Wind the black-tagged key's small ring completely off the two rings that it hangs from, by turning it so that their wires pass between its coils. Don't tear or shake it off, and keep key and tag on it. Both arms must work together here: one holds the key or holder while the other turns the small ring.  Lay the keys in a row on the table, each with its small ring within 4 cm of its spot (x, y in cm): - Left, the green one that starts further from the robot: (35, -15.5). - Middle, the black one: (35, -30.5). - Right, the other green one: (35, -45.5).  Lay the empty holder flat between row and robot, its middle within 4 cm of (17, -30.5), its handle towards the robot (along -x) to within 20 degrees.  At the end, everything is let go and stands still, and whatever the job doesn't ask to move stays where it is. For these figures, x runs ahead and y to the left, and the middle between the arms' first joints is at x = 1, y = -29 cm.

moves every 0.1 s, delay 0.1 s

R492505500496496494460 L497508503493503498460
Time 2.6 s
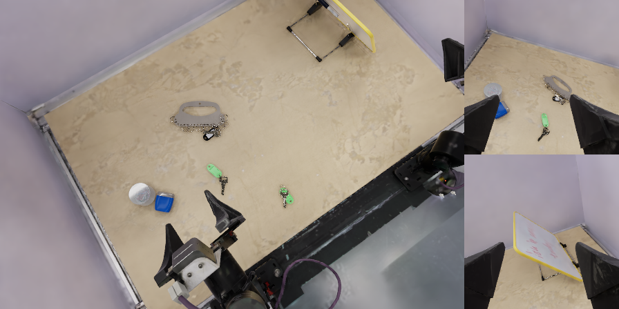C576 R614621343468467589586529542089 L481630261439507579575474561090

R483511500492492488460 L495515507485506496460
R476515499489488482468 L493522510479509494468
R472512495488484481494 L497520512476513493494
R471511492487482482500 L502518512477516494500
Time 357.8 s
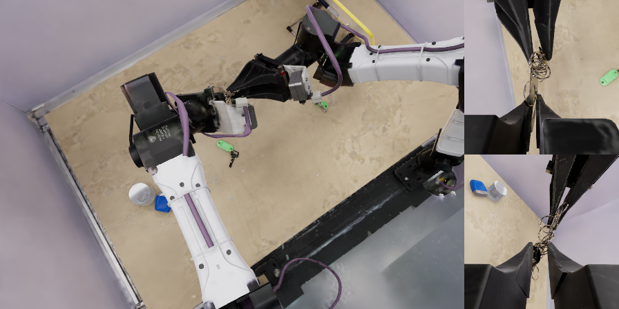C576 R502643321422501438463419545018 L491643320552557563524561425005

R503502496504497503490 L498500499
R503502496503497502490 L498500499
R503502496502497502490 L498500499
R503502496502497501490 L498500500
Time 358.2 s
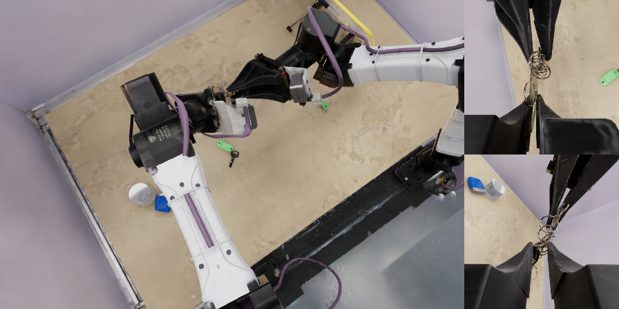C576 R502643321422501438465417543018 L491643320552557563524561425005

R503502496501497501490 L498500500
R502502496501497500490 L498499500
R502502496500497500490 L498499500
R502502496500497500490 L498499500
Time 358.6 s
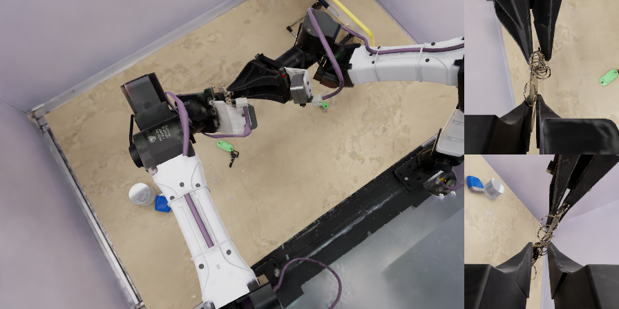C576 R502643321422501438466416542018 L492643320552557563524561424005

R502502496500497500490 L498499500
R502502496500497500490 L498499500
R502502496 L498499500
R502502497 L498499500
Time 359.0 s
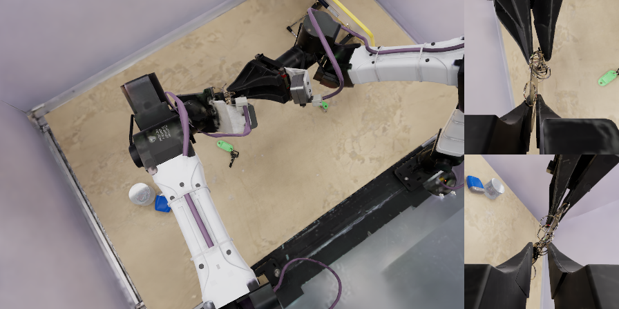C576 R502643321422501438466416542018 L492643320552557563525560424005

R502502496 L498499500
R502502496 L497499501
R502502496 L497498502
R502502496 L496498503
R502502496 L495498504
R502502496 L494497505
R502502497 L494497506
R502502497 L494498506
R502504497499497498490 L494499506
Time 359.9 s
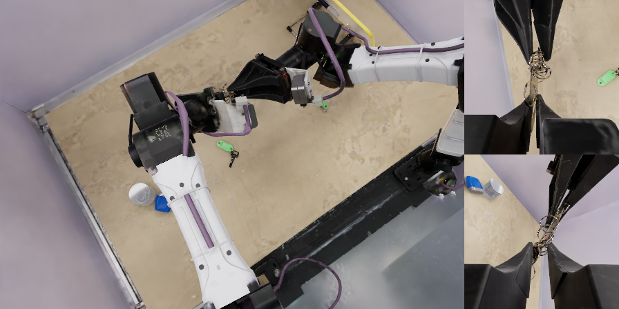C576 R502642321422500437466415542018 L492642319552557563525560424005

R502504497499497498490 L494499506
R502504497499497498490 L494499506
R502504497499498498490 L494499507
R502504497499498498490 L494499507
R502504497499498498490 L494499507
R502504497499498498490 L493500507
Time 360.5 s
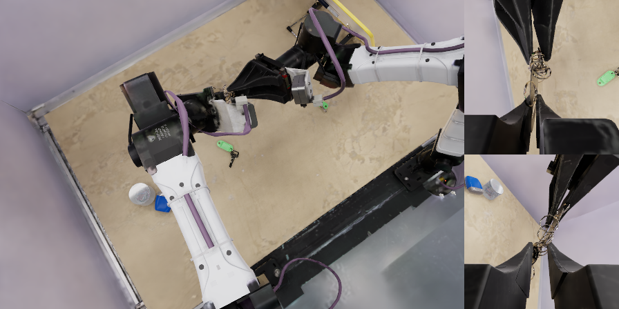C576 R502642321422500437467415541018 L492642319553558563525560424005

R502504497499498498490 L493500507
R502504497499498498490 L494500507
R502504497499498498490 L494499507
R502504497499498498490 L494499507
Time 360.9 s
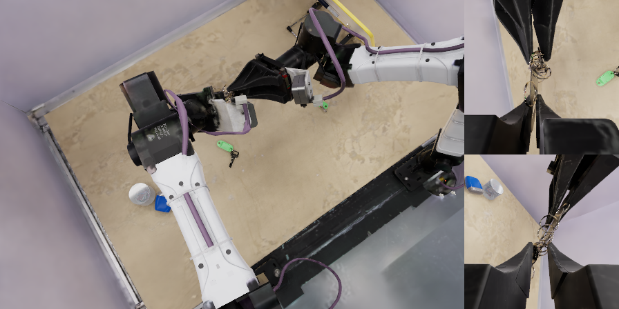C576 R502642321422500437467415541018 L492642319553558562526559423005

R502505497499498498490 L494499507
R502504497493498493490 L493500507
R501504498488498489490 L493499507
R501503498483498484490 L493499507
R501502498479498481490 L493499507503500503496
R500502499476498479490 L493498508504501504496
R500502499475498478490 L494500508504501504496
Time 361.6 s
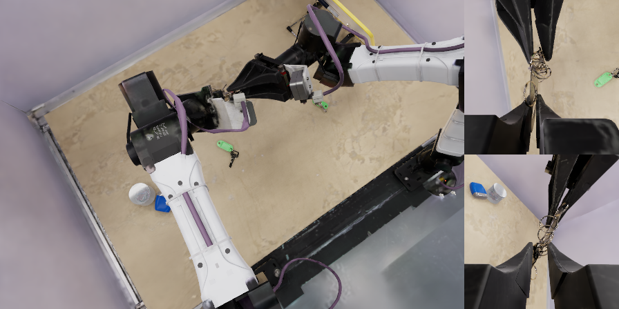C576 R502642320422500437463420547018 L492642319553558562528557423005

R500503501474498476490 L494500507503502504496
R500505502473498475490 L494501507503502504496
R500506502478498479490 L495502506503501505496
R500509500482498483490 L497503503502501504496
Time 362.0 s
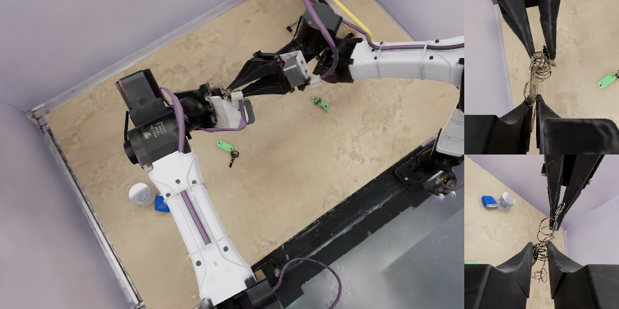C576 R502640320422500437453434559018 L491641320554556563528559424005

R500510500487497487490 L497504502501500504496
R500510500489497489490 L497504502501500504496
R500511500490497490490 L497504502501500503496
R500511500491497491490 L497504502500500503496
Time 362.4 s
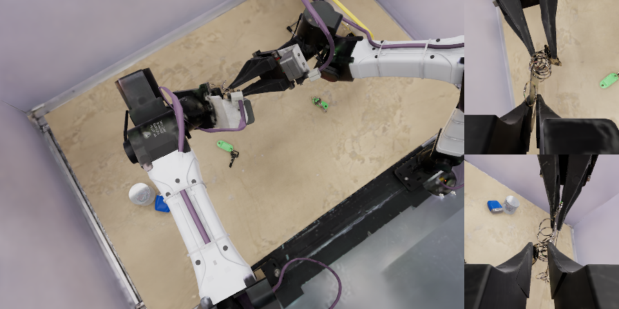C576 R502640320422500437449442564018 L491641321554556563527560424005

R500511500491497491490 L497504502500500503496
R500511500492497491490 L497504502500500503496
R500511500492497491490 L497504502500500503496
R500511500492497491490 L497504502500500503496
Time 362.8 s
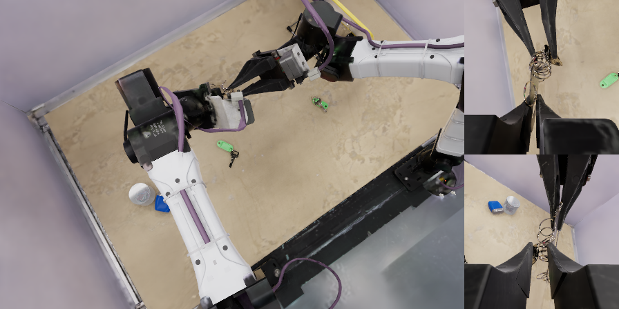C576 R502640320422500437449443564018 L491641321554556563527560424005

R500510500492497491490 L497504502500500503496
R500510500492497491490 L497504501500500503496
R500510500492497491490 L497504501500500503496
R500511500496497494490 L497503502500500503496
R500511500499497497490 L496502502
R500511500503497500490 L496501502
R501511499505497503490 L496500502
R501512499507497504490 L496500502
R502513498507497504490 L497500501
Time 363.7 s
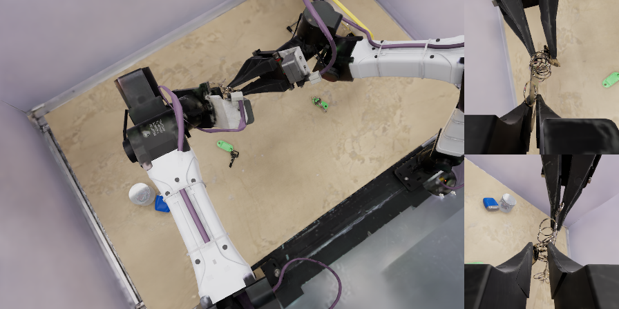C576 R502640321422500438452436560018 L491640321554556563526561425005

R502512497504497501490 L496500501
R502512496500497499490 L496500501
R502511496497497496490 L496500501
R502511496496497495490 L496500501500499503496
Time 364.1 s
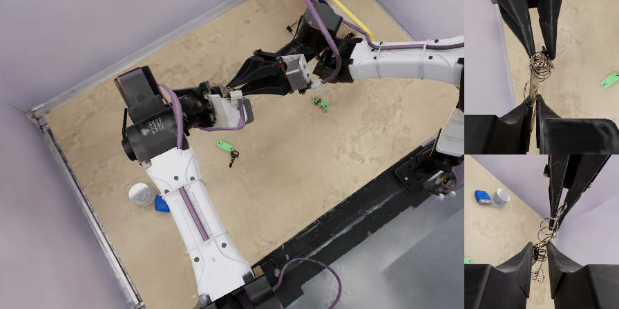C576 R502640321422499438457427554018 L491640321555556563526560424005

R502511496495497494490 L496500501500499503496
R502511496495497494490 L496500501500499503496
R502512496495497493490 L496500501500499503496
R502512496495497493490 L496500501500499503496
R502512496495497493490 L496500501500499503496
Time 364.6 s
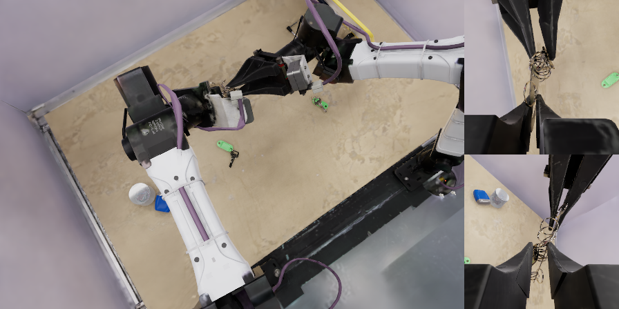C576 R502640321422499438458426553018 L491640321555556563526560424005

R502512496494497493490 L496500501500499503496
R502512495494497493490 L496501501500499503496
R502512496494497493490 L496501501500499503496
R502512496494497493490 L496501501500499503496
R502512496490497489490 L498501499500499503496
R502511496486497486490 L500501498500499503496
R502511496483497483490 L501502496500499503496
R501511497480497481490 L503503495500499503496
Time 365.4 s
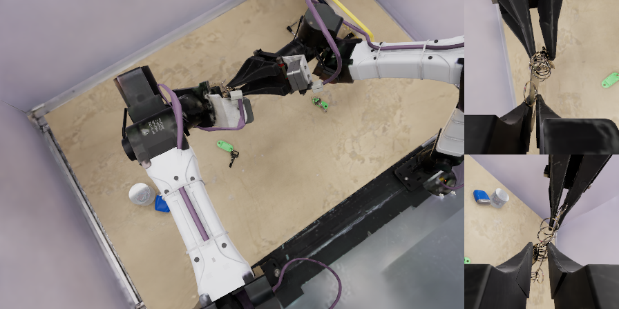C576 R502640321422499438458427554018 L491640321555556563526560424005

R501510497482497482514 L502502495500499503496
R501509498484497485512 L502501495501499503496
R501508499487497488510 L502499496501499503496
R501505500490498490500 L505500494
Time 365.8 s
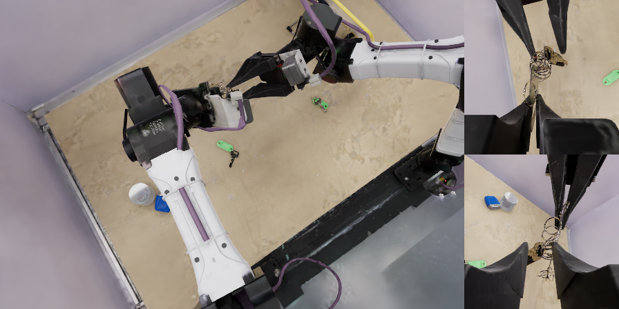C576 R502641320422500437451438561030 L490641321553557563525561425005

R501504502486498487500 L506499494
R501503503481498483500 L507499494
R499501506477499480500 L514500492498502498496
R494497514477504480500 L523507488494504494496
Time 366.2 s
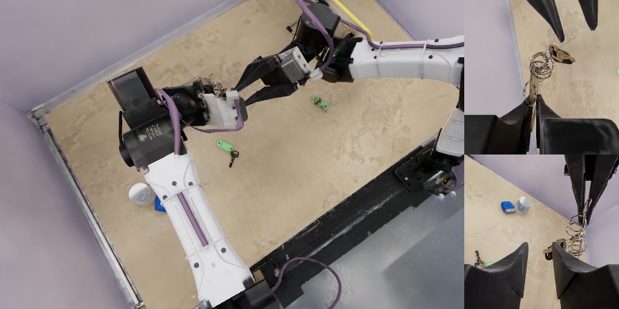C576 R505643317427502432441450563030 L485639323545556569524567430005

R490494518477507481500 L523513488492504492496
R489494520477508480500 L520514489491504492496
R488494521477509480500 L517512490492503493496
R487494523477509480500 L512508492494503494496
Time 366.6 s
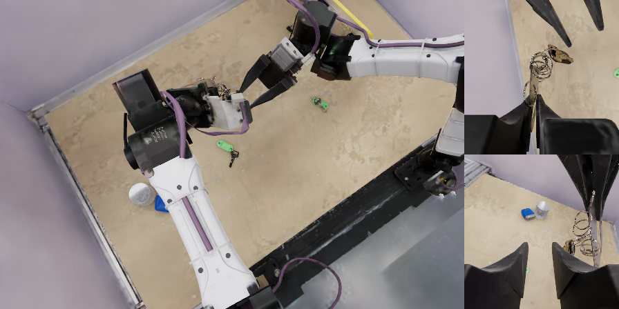C576 R506644315429502429431473568030 L487639322547557568524566428005

R487494524477510480500 L508506494496502495496
R487494524476510480500 L505504496497501497496
R487494524477510480500 L502503499
R487494524477510480500 L501502500
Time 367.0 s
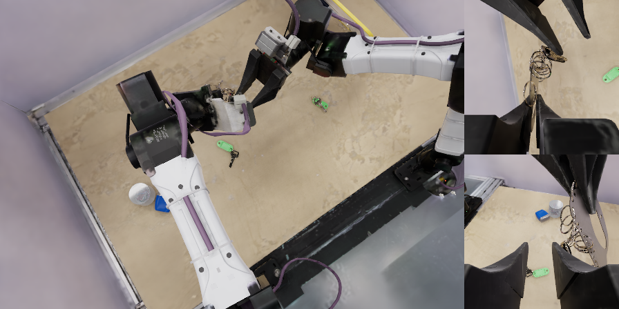C576 R506644315430502429429500570030 L490641320550558565525562425005

R486493525477510480500
R486493525477510480500
R486493525477510480500
R487494524477510480500
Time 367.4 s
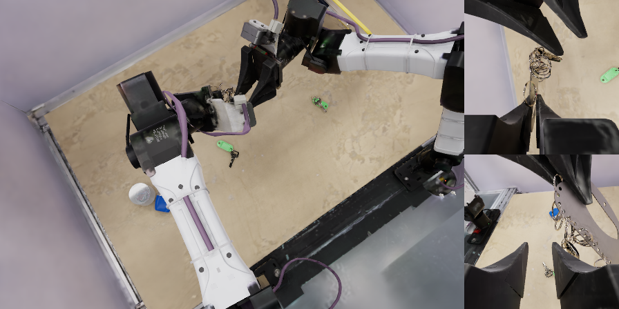C576 R505644316430502429431526568030 L490641320551558564525561425005

R487494523483510486500 L499500502
R487493523489510491500 L499500502
R487492522494510496500 L499500502
R486491523496510499500 L498500501
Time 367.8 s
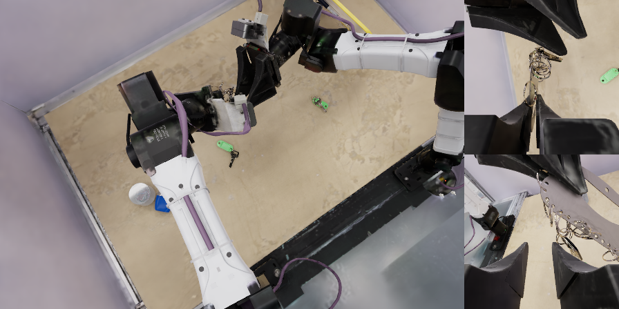C576 R505645316430502429437544563030 L490641320551558564525561425005

R486491523498510500500 L499499501
R486491523498510500500 L499499501
R487492521499509501500 L499499501
R490494516500508501500 L499498501
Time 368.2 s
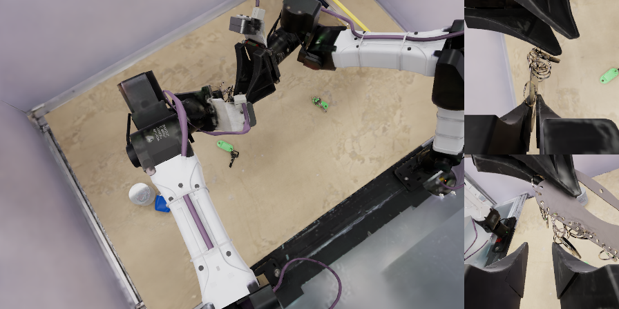C576 R505644319429502430439548563030 L490641320551558564525561425005

R492496509500506501500 L499498501
R494498503501504502500 L499498501
R497498501 L499499501
R498499499 L499499501
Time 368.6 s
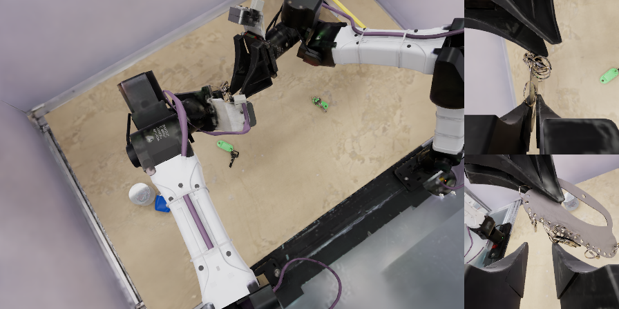C576 R503643322425501434443549566030 L490641320551558564525561425005

L499499501
R500501498 L499498501
L499499501
hold
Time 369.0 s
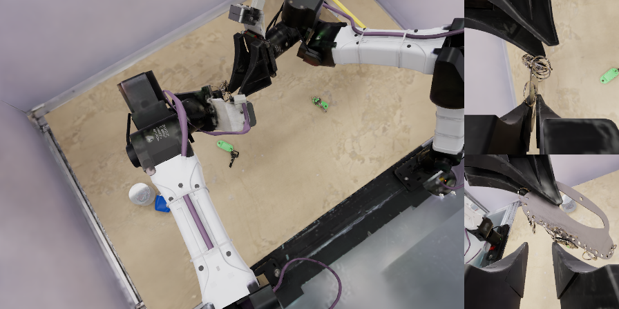C576 R502642322424501435443547568030 L490641320551558564525561425005

R501502499
R501502499
R501502499
R501502499
R501502499
R501502499
R507502504 L499499499504499507496
R512502509 L499498499508498514496
R517502512 L499497498512497520496
